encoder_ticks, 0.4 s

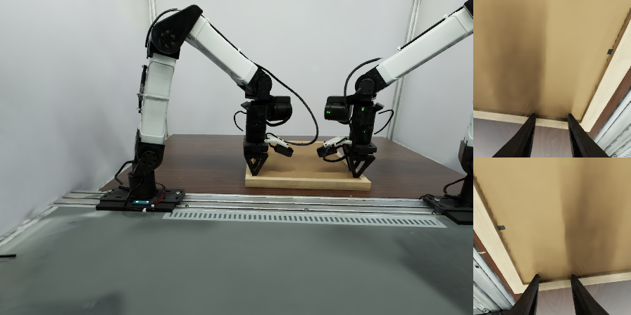R joints 58 94 55 -51 3 -25, 149 -174 37, 5 -1 -100, 99 -12 6, 44. L joints -64 103 67 -53 -3 22, 150 121 37, 5 2 -100, -100 -8 -5, 47. Camera -560 130 303, 95 6 -31, 6 -100 0
2712,3113,2678,1469,2077,1763,44,1324,3225,2811,1443,2010,2301,47

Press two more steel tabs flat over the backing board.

2683,3150,2689,1449,2022,1731,44,1346,3258,2820,1422,2066,2326,47
